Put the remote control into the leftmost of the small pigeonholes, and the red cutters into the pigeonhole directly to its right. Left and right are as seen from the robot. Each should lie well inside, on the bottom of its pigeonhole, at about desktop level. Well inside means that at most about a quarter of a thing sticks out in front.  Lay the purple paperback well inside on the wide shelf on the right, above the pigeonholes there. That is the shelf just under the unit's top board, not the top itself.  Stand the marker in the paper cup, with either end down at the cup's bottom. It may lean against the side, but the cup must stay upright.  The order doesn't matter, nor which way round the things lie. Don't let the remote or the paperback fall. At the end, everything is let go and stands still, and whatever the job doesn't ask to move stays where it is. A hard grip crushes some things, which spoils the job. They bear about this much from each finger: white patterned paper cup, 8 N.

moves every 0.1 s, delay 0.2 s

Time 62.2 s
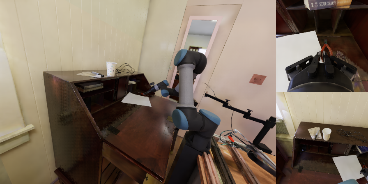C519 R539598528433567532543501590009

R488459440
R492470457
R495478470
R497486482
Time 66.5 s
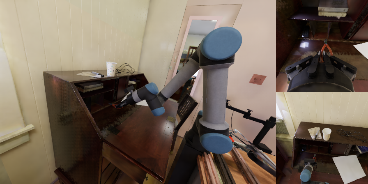C519 R480587405431567529538500592009

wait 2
R495502500
R490505501
R484507501
R480509501
R478509501
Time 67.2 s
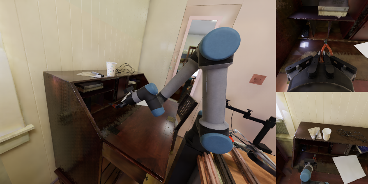C519 R479588405432567528538500592009

R477510501
R479509501
R479509501
R478509500
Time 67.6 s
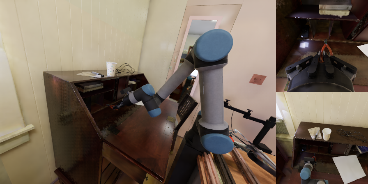C519 R474591405432567528538500592009

R478509500
R477509500
R477509501
R476509501
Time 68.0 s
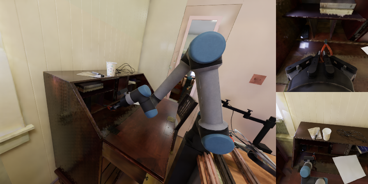C519 R470593405432567528538500592009

R478509501
R478507503
R478506506
R478504508
